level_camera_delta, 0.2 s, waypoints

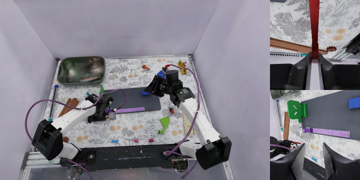R 81 731 399, -57 61 55, 74 67 4, 38. L -265 865 266, -25 97 -1, 18 4 -98, 12. Camera 966, 1 88 48, 100 -1 0

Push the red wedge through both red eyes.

R500499499501500500501 L495485505496470501488
